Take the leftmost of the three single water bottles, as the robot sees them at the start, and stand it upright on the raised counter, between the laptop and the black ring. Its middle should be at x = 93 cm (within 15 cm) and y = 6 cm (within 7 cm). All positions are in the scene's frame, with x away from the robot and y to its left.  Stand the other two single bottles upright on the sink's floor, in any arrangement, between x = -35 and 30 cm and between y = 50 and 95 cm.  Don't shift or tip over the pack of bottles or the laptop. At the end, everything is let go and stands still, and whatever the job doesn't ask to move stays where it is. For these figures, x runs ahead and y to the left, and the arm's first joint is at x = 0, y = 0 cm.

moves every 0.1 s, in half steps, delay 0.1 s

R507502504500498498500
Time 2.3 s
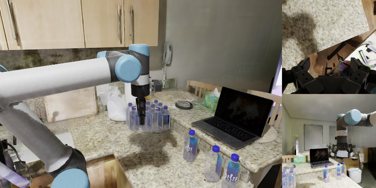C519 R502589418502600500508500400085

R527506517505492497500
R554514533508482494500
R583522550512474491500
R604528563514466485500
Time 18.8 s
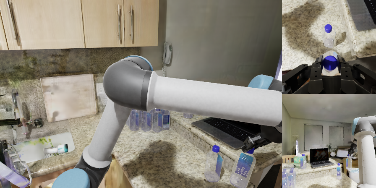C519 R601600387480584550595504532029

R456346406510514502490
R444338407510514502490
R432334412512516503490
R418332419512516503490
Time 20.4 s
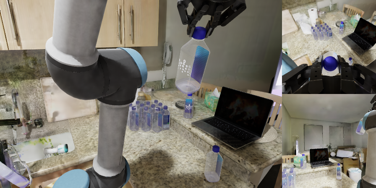C519 R534499363503563578600504493029

R424438561507514496490
R435448559507514496490
R444458557505512497490
R454466549505510495490
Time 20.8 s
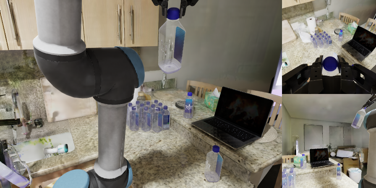C519 R521488373511558581599503484029

R466476541503508497490
R476482531503506497490
R485490521
R491494510
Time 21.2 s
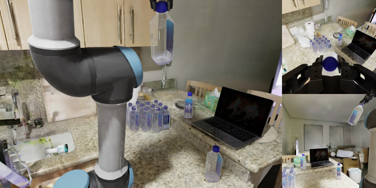C519 R515484380515556582598502480029

R497498505
hold
hold
hold
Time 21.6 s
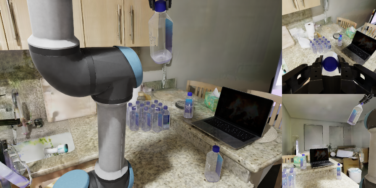C519 R515483381516555582598502480029

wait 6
R509504490491502494490
R531510464469502476490
R559510432442504456490
R578498413427504442490
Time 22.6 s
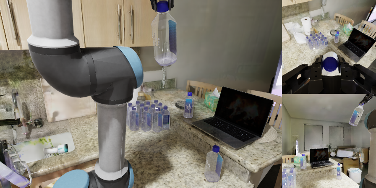C519 R518484377522563575597490479029

R572480418431502445490
R552476442450500460490
R525484473477500482490
R508496494495500495490
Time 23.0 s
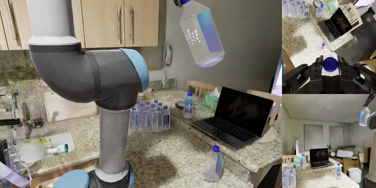C519 R529482364544576547589456489029

hold
hold
hold
hold
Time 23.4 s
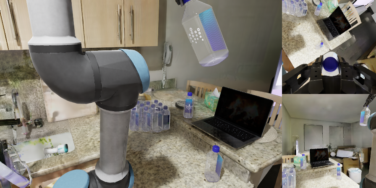C519 R529482364545576546588455489029

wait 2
R495500505
R476502523496496501490
R449506550491490502490
R420514580487484505490
R393520609482480506490
R369530632480476508490
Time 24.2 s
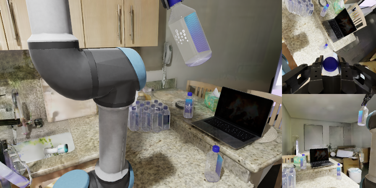C519 R520483374540579545590456497029

R347542654477470509490
R329558670475466511490
R314574685475462511490
R303592695475458513490
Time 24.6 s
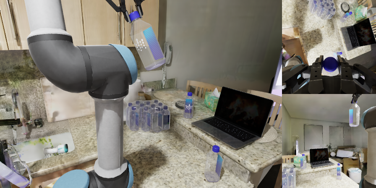C519 R492491402528587540590462520029

R299610702476454515490
R295628703478452517490
R367588631487468511490
R370598626489466512490
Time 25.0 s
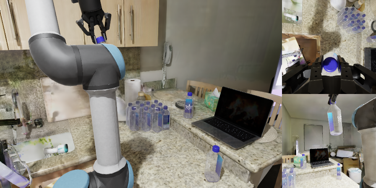C519 R457510437509594533584475549029

R357622639488462516490
R373610623489466514490
R376618617491466514490
R369638622492462515490
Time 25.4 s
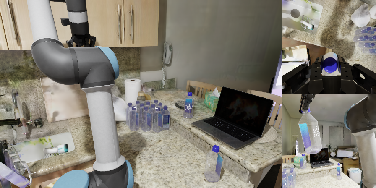C519 R434529459495596527573485567028

R328694659491448522490
R342696642493448523490
R361696624497450524490
R377690605499454522490
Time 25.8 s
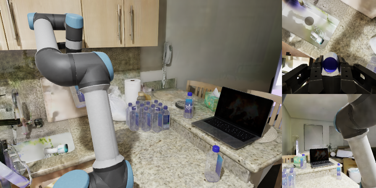C519 R407560484476595519551496586028

R394682586501458521490
R408668569502462519490
R424652554502466517490
R439628541502472517490
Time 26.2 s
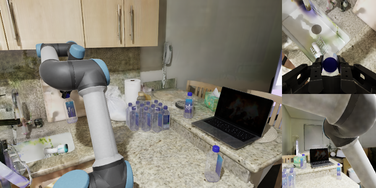C519 R388592499459591511527500596028

R454606530503478513490
R469578519502484511490
R483550510501490506490
R493524504
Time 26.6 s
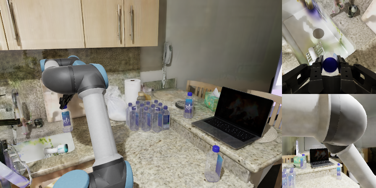C519 R379609504451587507514500599028

R500510500
R502506500
R502504500
hold
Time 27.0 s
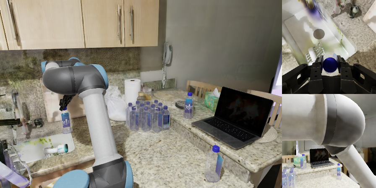C519 R379611504450587506513500599028

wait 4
R488514506500498500490
R454550520500492500490
R409602537500482500490
R369654544500474500490
R346692536500468500490
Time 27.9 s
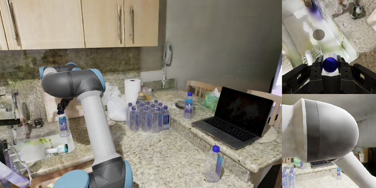C519 R369623509450587503506500600028

R335718519500466500490
R342726500500466500490
R364714483502470500490
R395678476502476500490
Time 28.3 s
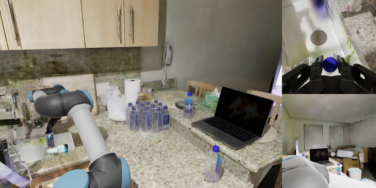C519 R342661512451587493486500599028

R435616479500484500490
R468552488500492500490
R491512494
R497498497
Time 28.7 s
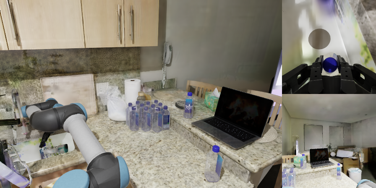C519 R331681509451587488477500597028

R496496499
R496496499
hold
hold
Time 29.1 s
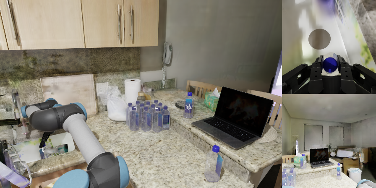C519 R331681509451587488477500597028

hold
hold
R500496502500500500528
R500496502500500500528
